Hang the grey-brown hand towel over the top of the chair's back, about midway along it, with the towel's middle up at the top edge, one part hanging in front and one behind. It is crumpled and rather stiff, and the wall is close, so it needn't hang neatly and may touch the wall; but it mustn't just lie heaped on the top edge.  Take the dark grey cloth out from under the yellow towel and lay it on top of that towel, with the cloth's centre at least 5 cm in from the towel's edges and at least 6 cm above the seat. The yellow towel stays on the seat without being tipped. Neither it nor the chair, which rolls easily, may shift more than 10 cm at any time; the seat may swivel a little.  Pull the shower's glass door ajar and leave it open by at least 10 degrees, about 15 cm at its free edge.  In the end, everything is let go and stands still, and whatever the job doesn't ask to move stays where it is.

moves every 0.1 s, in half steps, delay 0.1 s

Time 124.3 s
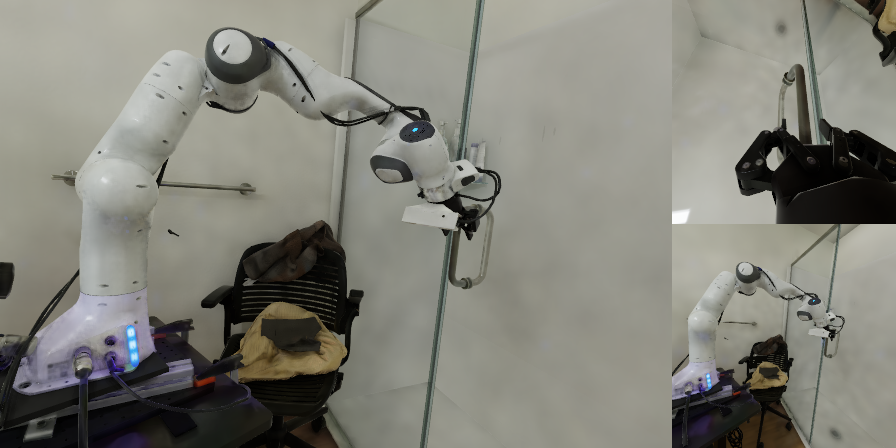C507 R586529478551567553428500569061e444446438

hold
hold
R500502500500502500460
R500502500500502500460
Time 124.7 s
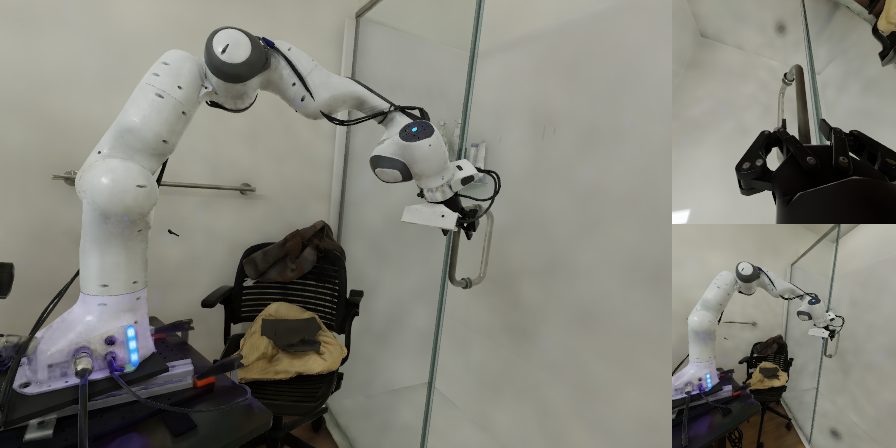C507 R586528478551567554428500569060e444446438

R500502500502502500460
R500500500502500500460
R502500500502500500460
R502498500500500500469
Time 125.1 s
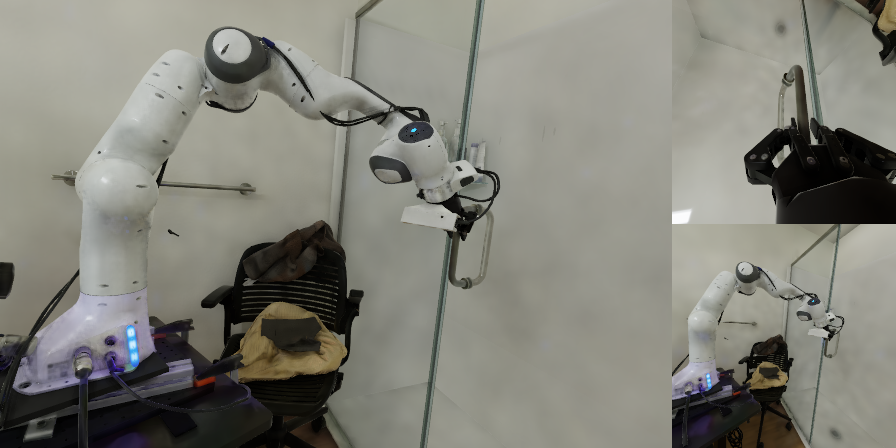C507 R586529478552567553429500570026e444446438

R500500502500498500479
R500500504500498500480
R500500504500498500480
R500500504500498500480
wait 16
R490500499
R482500493
R473500488500496500490
R465500483500494500490
R457500479500494500490
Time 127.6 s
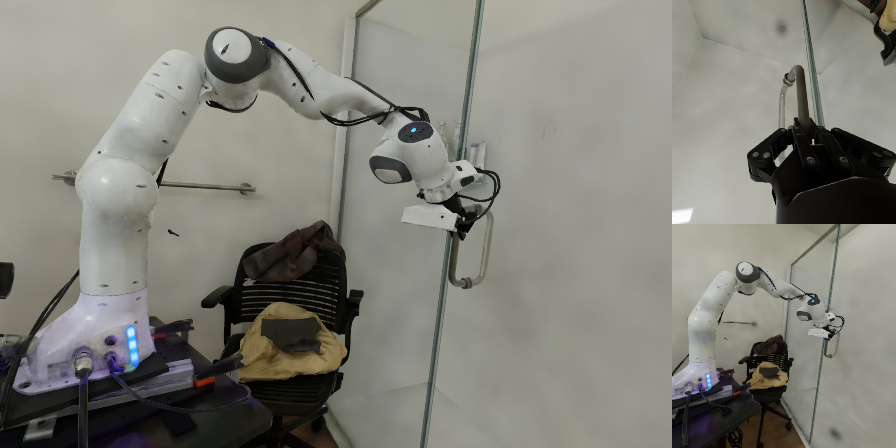C507 R586529478552567553429500570020e444446438

R450500474500492502490
R444500470502492502490
R438500467502492502490
R434500465502494504490
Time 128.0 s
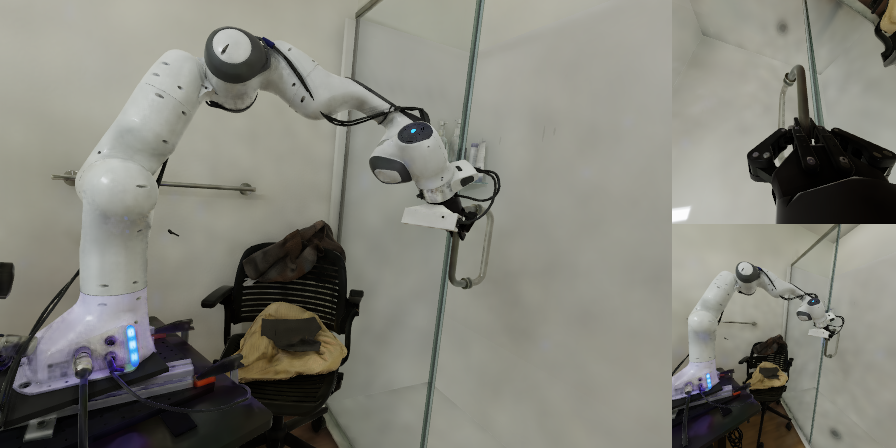C507 R586529478552566553428501569020e444445438

R430500463502494504490
R429500461502494504490
R427500461502494506490
R427500461502494506490
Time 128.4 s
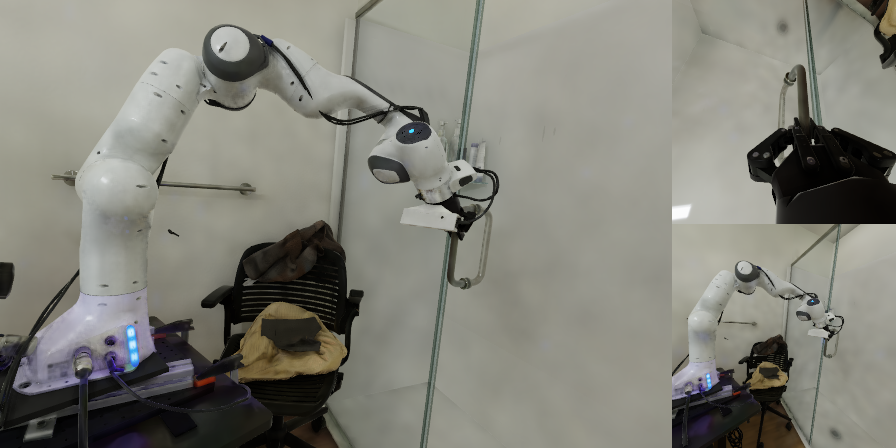C507 R584529477552566554427502568020e443445437

R429500459504494506490
R429500459504494506490
R429500459504494506490
R427500459504494506490
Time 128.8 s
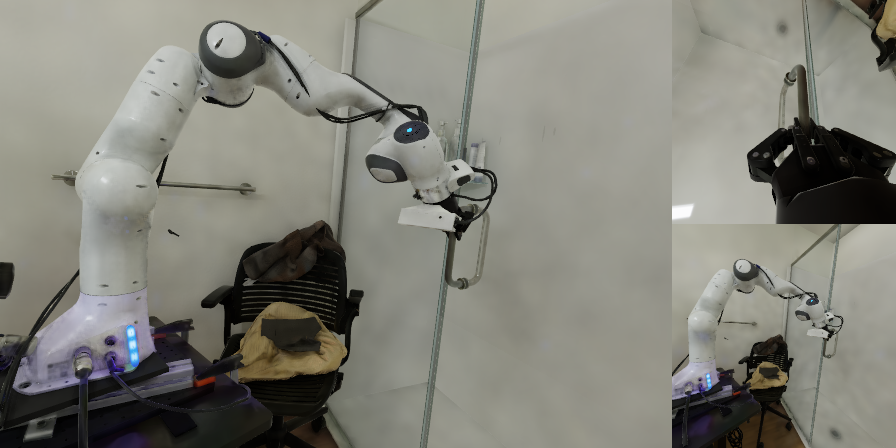C507 R582529476551566554426502567020e442443436

R425500456504496506490
R423500454504496506490
R421500452504496506490
R419500450504494506490
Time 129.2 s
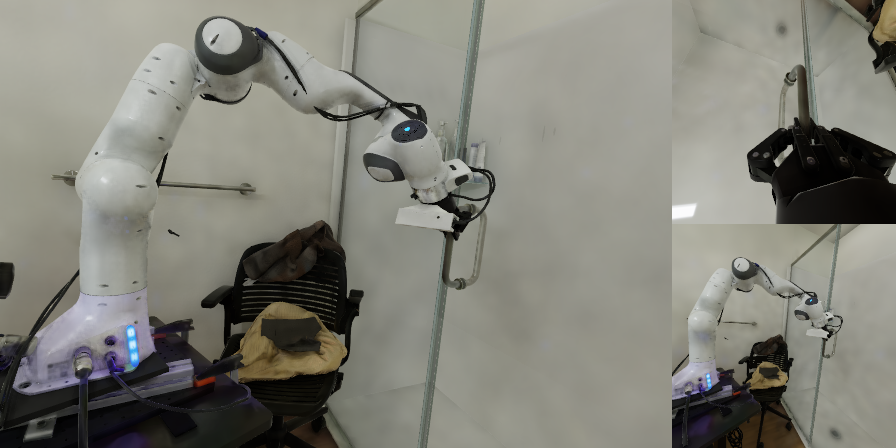C507 R580529474551566555425502566020e440442435

R416500448504494506490
R414500446504494506490
R412500444504494506490
R410500439504494506490
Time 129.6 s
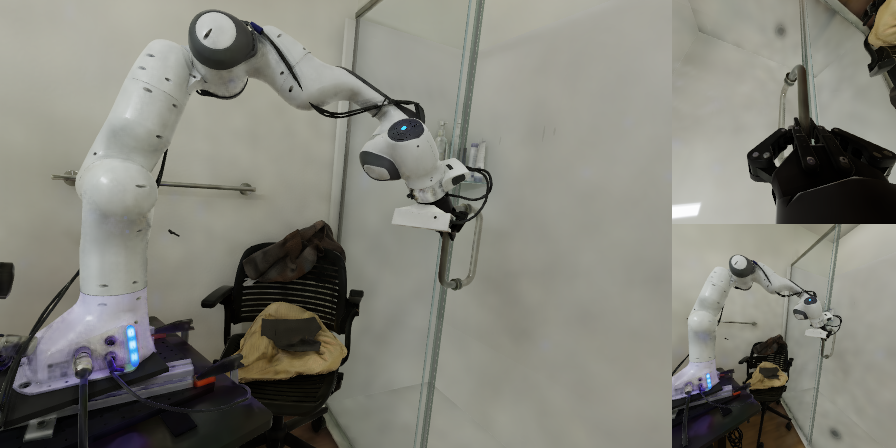C507 R577529472550566556424503564020e438440433

R408500437504496506490
R406500435504496506490
R405500433503496508490
R403500431503494508490
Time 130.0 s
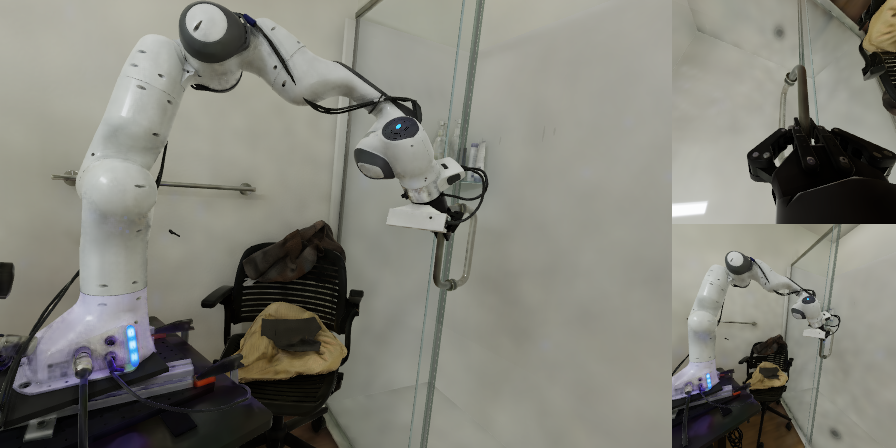C507 R572529469548566557422503563020e436438430

R403500429503494508490
R403500429503494508490
R405500427504496506490
R405500427504496506490
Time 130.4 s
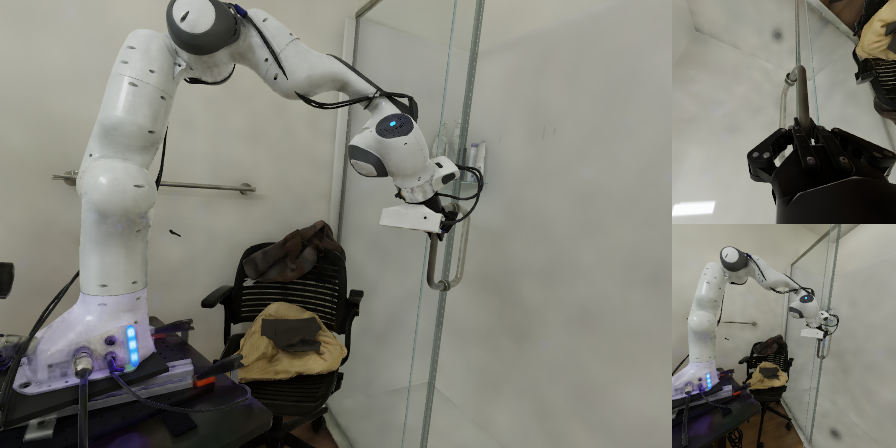C507 R567529465546566559420503560020e432435426

R407500425504496506490
R409500425504496506490
R409500425504496506490
R411500425504496506490
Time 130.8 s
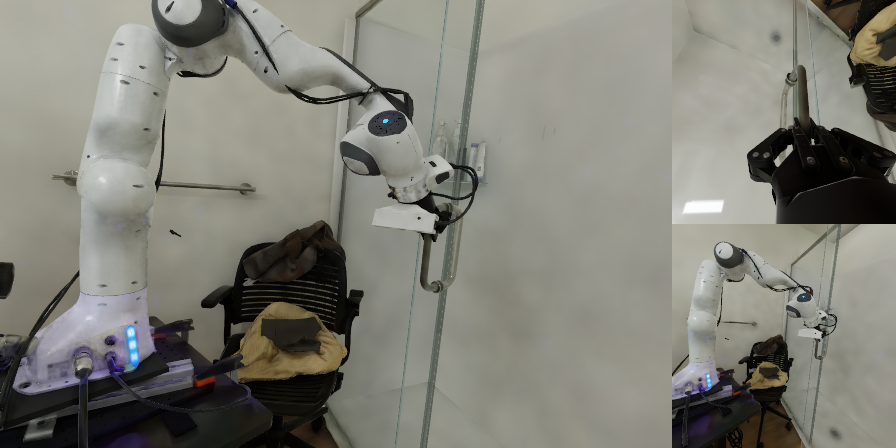C507 R562528461545566560419503558020e429433422

R415500428504496506490
R423500434504498506490
R428500437504500506490
R434500441504500506490
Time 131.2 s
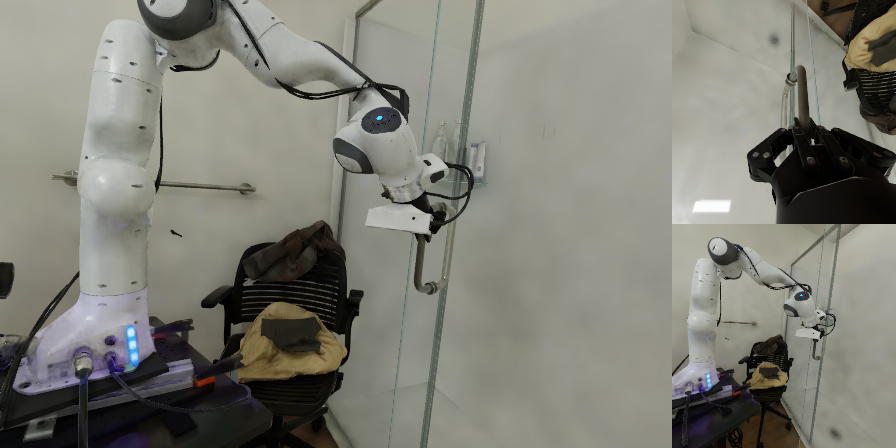C507 R557528457543567561417503556020e426431419

R436500443504500506490
R440500448504500506490
R440500448504500506490
R440500446504500506490
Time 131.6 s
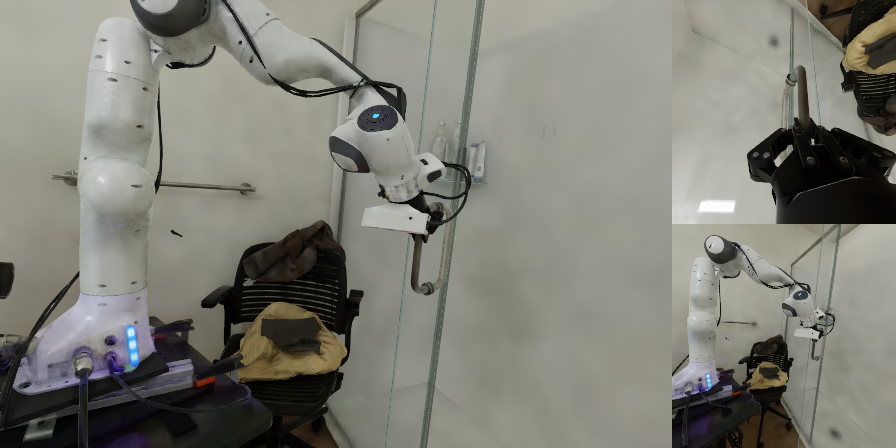C507 R555528455543567561417503555020e424430417

R442500448506500506490
R443500450506500506490
R447500452506500506490
R449500454504500506490
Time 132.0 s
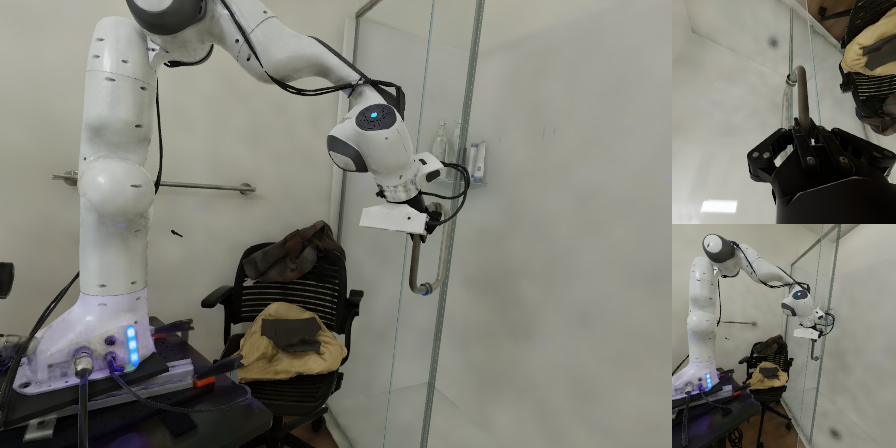C507 R554528454542567561416503555020e423430416

R451500456504502506490
R453500459504502506490
R453500459504502506490
R453500459504502506490
R453500459504502506490
R453500459504502506490
R453500459504502506533
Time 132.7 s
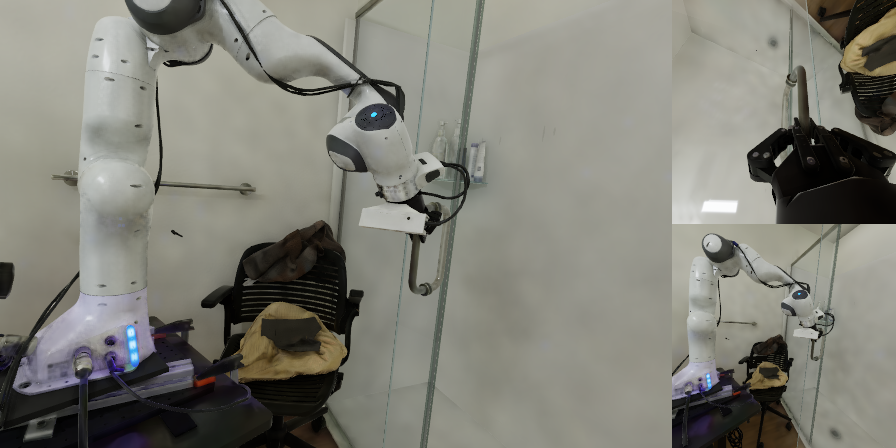C507 R553528453542567561416503555020e423430416

R453500459504502506533
R453500459504502506533
R467494463504504504524
R483490479504504502516
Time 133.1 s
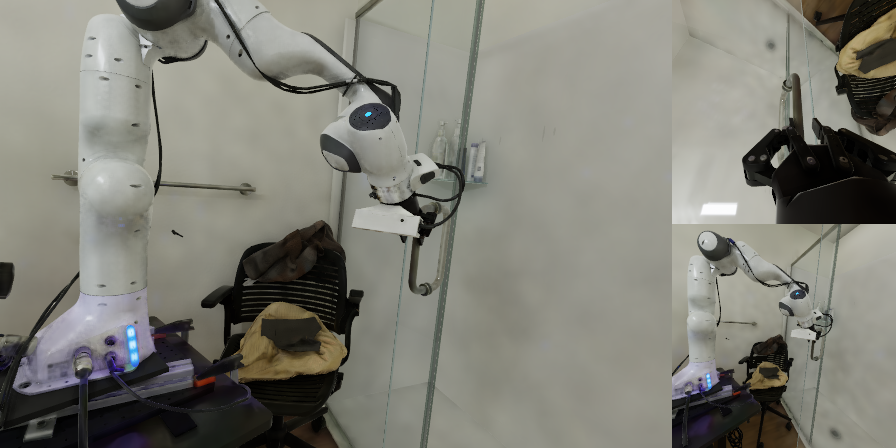C507 R548529450540567562416501554041e420429413

R499494492502502500507
R508500503
R514506505
R514508503
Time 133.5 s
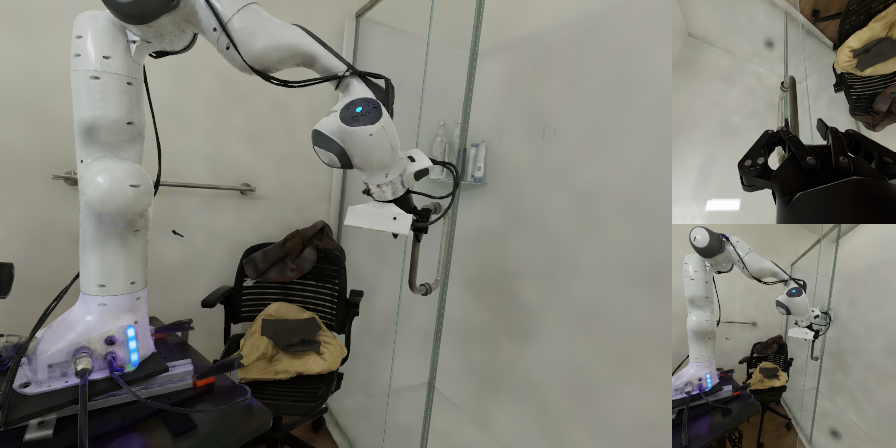C507 R546527448541566563416499555053e417428410

R514508503
R514508503
R514504503
R514502501
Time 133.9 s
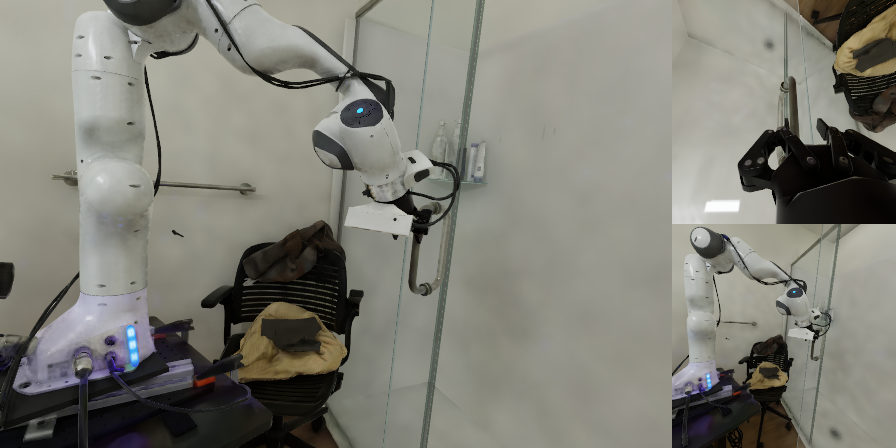C507 R546528448541566563416499555053e417428411

R510500501
R506498500
R493484487
R482470473
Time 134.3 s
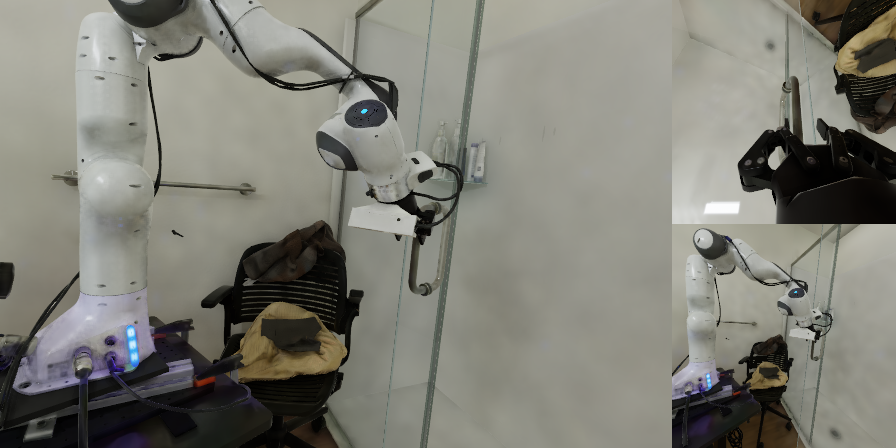C507 R548529448541567562416500555053e419429412

R467448454
R454430439
R439412427
R423406424506500498500
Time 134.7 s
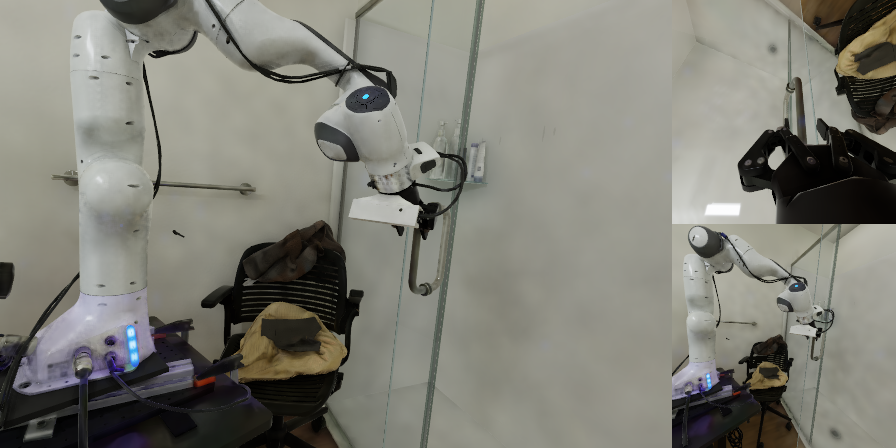C507 R548525444541569560417501556053e416428409

R430428447506498498500
R442454472508498499500
R454482493506496500500
R466500502
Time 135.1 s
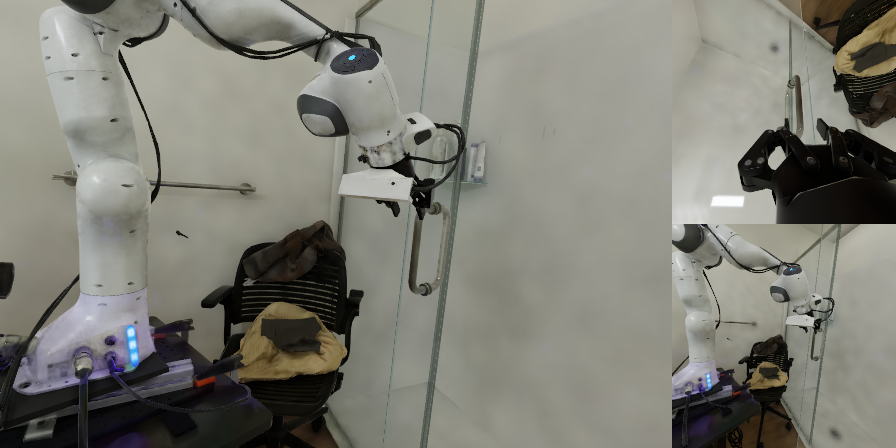C507 R542513434542567561417501556053e405427401

R474506502
R478504500
R482500501
R486494499
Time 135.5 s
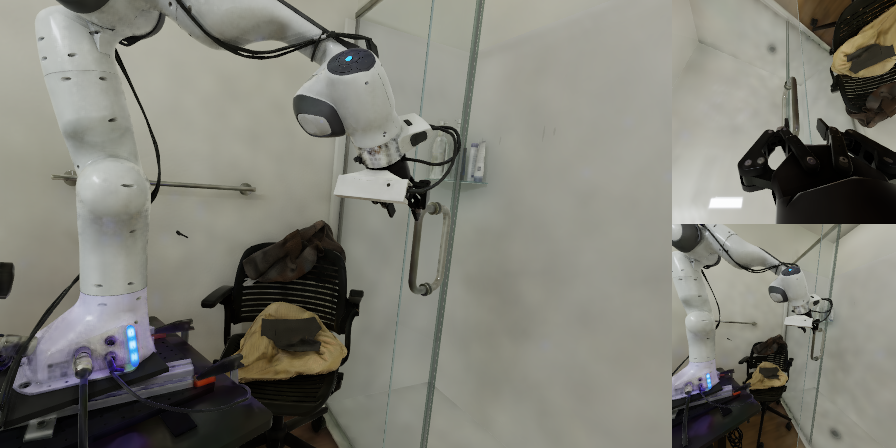C507 R540514434541568562417500555053e403427400

R490492499
R494494498
hold
hold
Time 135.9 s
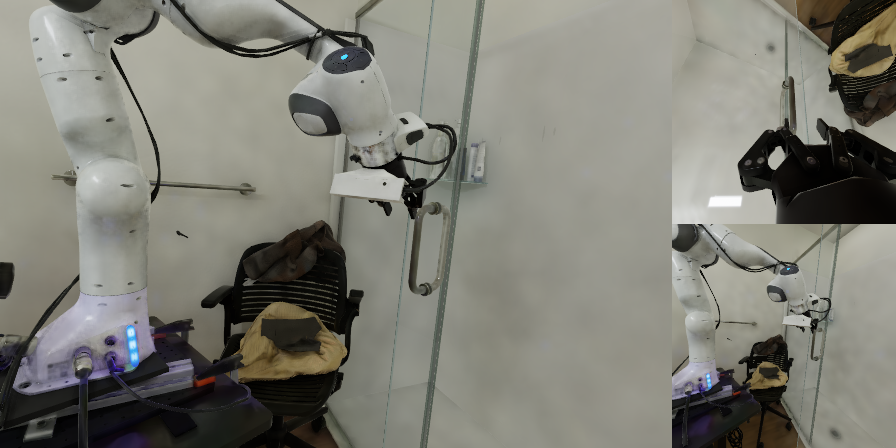C507 R538513434541567562416499555053e402427399

R504502500
R504504500
R504504500
R504504500
R504504500
R504504500
R504504500
R504502500
R504502500
R504500500
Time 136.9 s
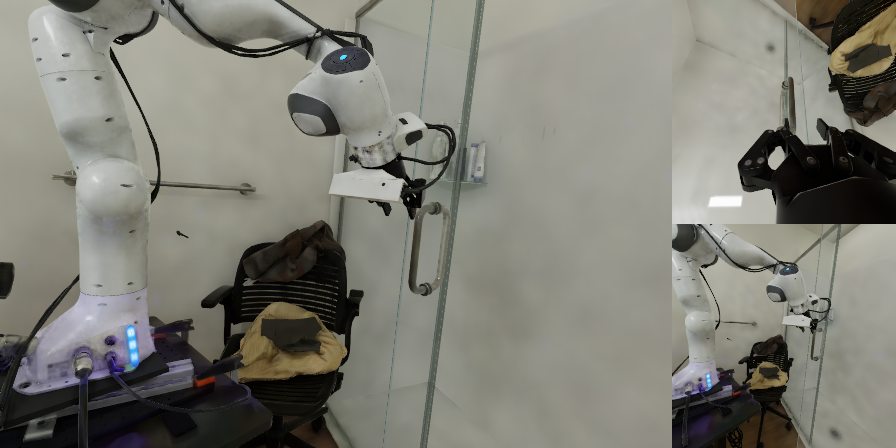C507 R538513434540567563416499555053e401427398

R504498500
R504498500
R504496500
R504496500
R504498500
hold
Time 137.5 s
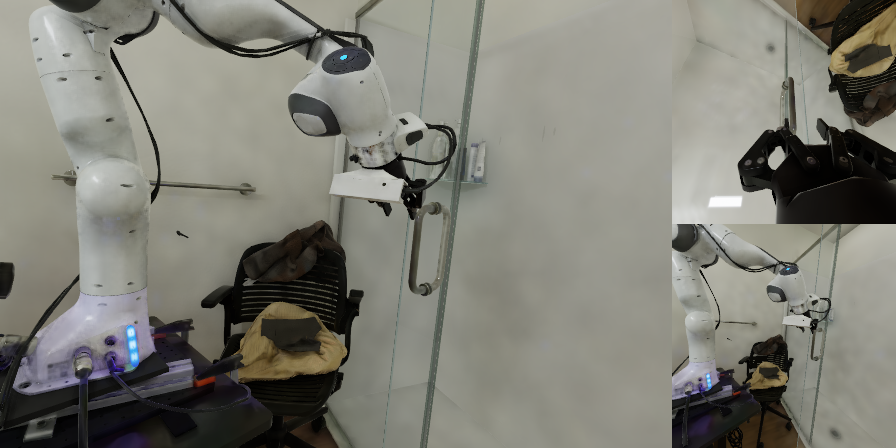C507 R538513434540567562416499555053e402427399

hold
hold
hold
hold
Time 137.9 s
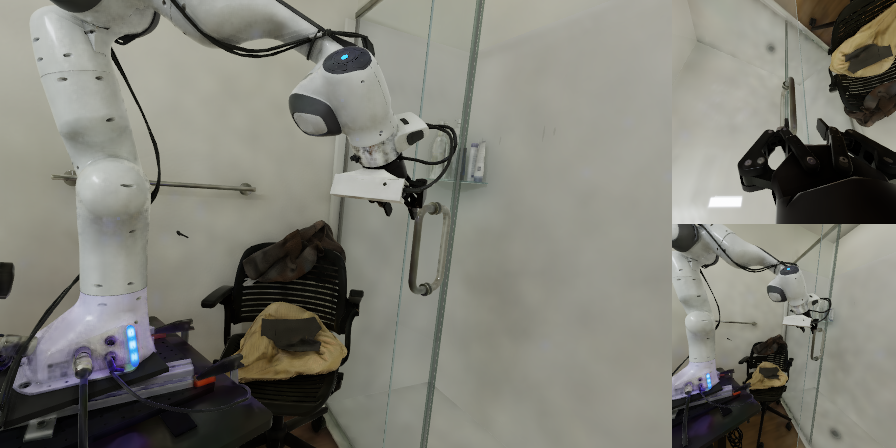C507 R538513434540567562416499555053e402427399

hold
hold
hold
hold
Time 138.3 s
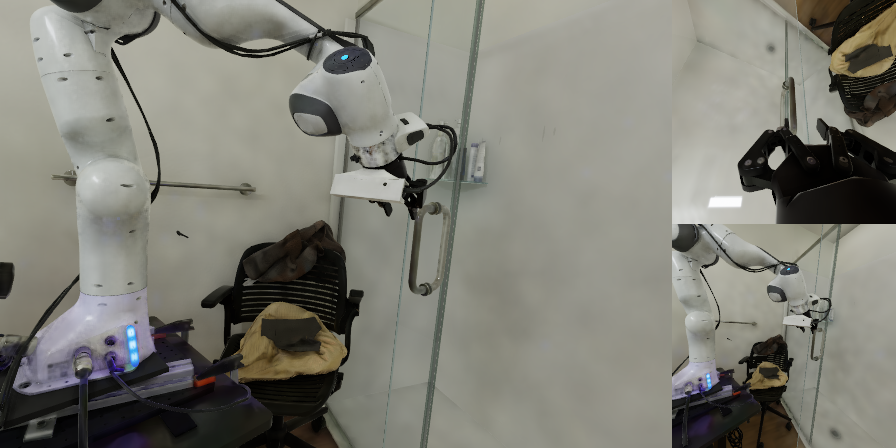C507 R538513434540567562416499555053e402427399

done
